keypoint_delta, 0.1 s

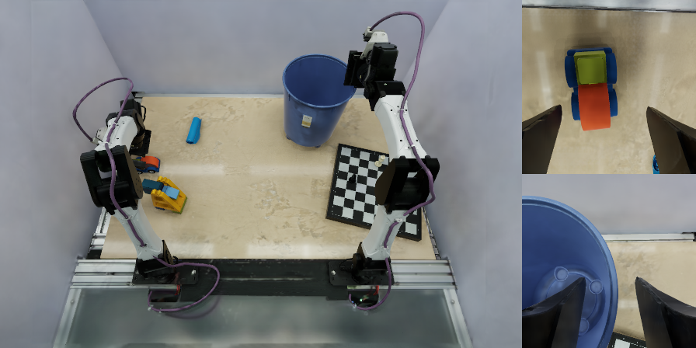R 313 666 730, -1 41 91, 100 0 1, 52. L -422 887 553, -42 90 10, -1 -11 99, 86. Camera 958, 1 88 48, 100 -1 0

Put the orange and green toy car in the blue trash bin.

R503528512504508496495507496 L489545500502506490502496489
